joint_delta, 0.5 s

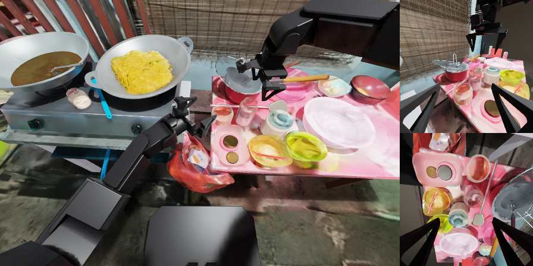R joints -83 31 97 -67 -68 58 65, 619 -185 125, 0 1 -100, 99 12 0, 99. L joints 10 -15 -27 90 20 -24 -3, 556 8 86, 64 -77 0, -76 -64 1, 100. Torso joints 80. Base. Camera 218 27 491, 51 -1 -86, 0 -100 1

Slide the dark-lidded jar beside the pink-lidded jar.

done
